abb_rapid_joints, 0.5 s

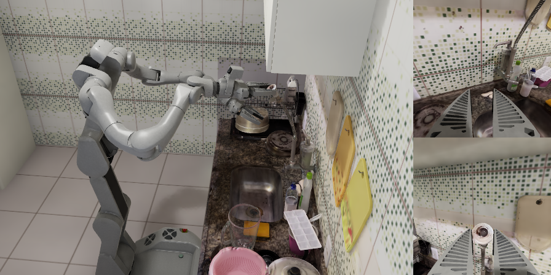R joints -6 -45 -53 -121 90 -29 -51, 714 10 628, 92 36 -15, 36 -93 0, 44. L joints 65 50 7 -110 -54 38 2, 687 263 317, 86 -28 -42, -31 -95 1, 46. Camera 614 -1548 1431, -9 82 -56, 99 11 0
T_ROB_R: MoveAbsJ [-6.4,-45.0,-53.3,-121.3,89.9,-29.4,-51.2], vmax, fine, tool0;
T_ROB_R: g_MoveTo 43.8;
T_ROB_L: MoveAbsJ [64.8,50.4,6.6,-110.0,-53.8,37.5,2.3], vmax, fine, tool0;
T_ROB_L: g_MoveTo 46.0;

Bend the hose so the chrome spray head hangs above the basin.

T_ROB_R: MoveAbsJ [-39.0,-15.1,-35.1,-132.0,58.0,-53.3,-63.4], vmax, fine, tool0;
T_ROB_R: g_MoveTo 33.3;
T_ROB_L: g_MoveTo 47.7;
